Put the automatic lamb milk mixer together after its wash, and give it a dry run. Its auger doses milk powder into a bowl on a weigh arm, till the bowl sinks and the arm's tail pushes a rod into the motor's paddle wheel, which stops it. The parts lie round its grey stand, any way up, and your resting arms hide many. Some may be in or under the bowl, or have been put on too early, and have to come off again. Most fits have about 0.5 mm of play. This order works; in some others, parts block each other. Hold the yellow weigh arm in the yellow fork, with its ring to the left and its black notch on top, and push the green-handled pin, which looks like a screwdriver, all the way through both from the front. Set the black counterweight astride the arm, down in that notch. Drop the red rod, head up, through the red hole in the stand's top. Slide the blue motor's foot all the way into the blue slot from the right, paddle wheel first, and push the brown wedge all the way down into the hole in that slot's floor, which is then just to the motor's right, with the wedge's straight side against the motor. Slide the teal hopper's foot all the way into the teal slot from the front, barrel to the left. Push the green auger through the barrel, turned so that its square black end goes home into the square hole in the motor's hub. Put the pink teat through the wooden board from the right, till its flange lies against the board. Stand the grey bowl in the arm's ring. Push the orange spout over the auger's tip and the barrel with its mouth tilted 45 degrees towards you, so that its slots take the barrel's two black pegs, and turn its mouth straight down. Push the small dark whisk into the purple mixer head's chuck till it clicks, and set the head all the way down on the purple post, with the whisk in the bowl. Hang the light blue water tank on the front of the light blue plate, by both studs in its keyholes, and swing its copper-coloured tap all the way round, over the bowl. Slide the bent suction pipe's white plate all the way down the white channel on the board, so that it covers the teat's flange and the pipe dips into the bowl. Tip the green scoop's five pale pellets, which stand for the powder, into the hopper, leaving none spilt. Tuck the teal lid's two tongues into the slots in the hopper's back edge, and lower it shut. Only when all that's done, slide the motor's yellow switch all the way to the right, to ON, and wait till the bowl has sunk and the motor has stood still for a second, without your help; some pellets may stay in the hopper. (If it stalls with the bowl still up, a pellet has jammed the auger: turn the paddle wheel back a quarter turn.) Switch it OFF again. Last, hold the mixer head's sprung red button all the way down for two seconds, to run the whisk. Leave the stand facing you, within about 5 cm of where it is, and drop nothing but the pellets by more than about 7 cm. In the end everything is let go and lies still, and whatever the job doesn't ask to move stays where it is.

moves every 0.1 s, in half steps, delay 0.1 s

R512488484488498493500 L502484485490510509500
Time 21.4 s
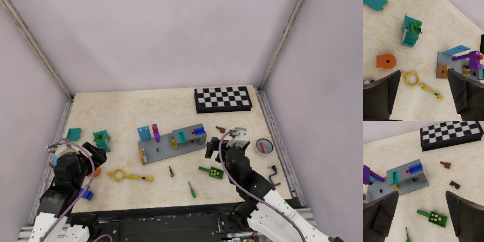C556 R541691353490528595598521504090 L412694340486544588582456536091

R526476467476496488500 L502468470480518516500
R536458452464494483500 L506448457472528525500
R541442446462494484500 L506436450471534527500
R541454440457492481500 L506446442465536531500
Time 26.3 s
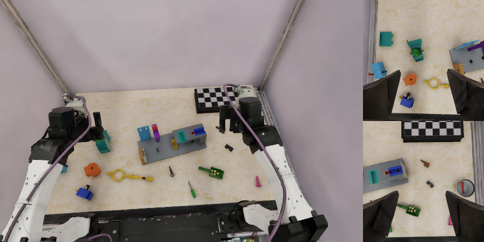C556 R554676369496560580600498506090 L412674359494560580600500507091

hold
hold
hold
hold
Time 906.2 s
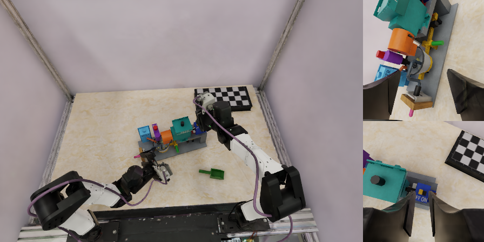C556 R522697387453548574584498554027 L478719351562523575547567442090

R504492486
R502506491
R500508494
R499504496
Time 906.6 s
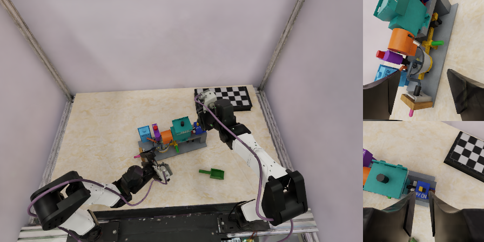C556 R523694386454549574584498554027 L478719351562523575547567442090

hold
hold
R472478498486502510474 L478480502491492490500
R447458497474504518474 L455460503482484480500
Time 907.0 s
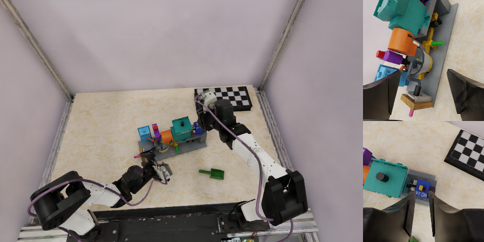C556 R523694385454550573584498554022 L478719351562523575546567442090

R422440498462510526484 L436442502475476470500
R408452492450512529500 L427438501470472463500
R407482481441516528500 L428462496465474466500
R414502475435518525500 L434484494460476470500
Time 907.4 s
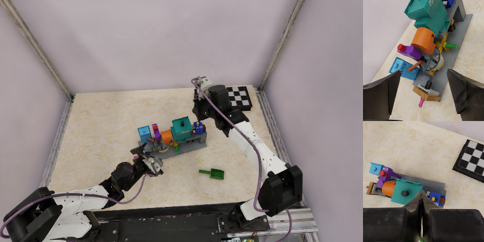C556 R513679388449550570584513552000 L469706352556517581562556445090

R439518476444516516500 L455500495465482479500
R437518477446518516500 L457492494467482474500
R431516478444520514500 L455484495468482470500
R441514482455518511500 L461486495474484474500
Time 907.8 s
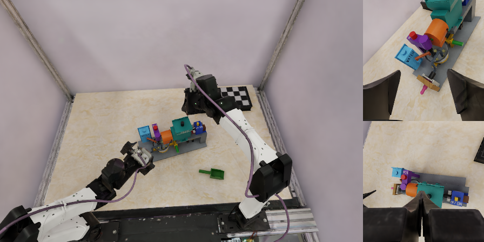C556 R502676386447559561585533542000 L460703352549522584574540446090

R433518484453518512500 L458474498476482469500
R434528480447522511500 L457474496475482466500
R423530485441526513500 L443474496472478462500
R414540485439528514500 L438466495473476458500
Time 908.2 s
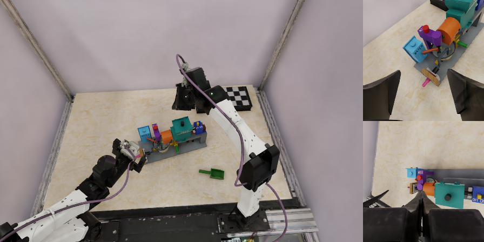C556 R492673386446565554584546529000 L452699353543523588584525452090

R421564479436530510500 L442466494474478455500
R429576477433530507500 L446474493474478453500
R437590477435532506500 L445482491474478453500
R444600479437532506500 L447482490474480453500
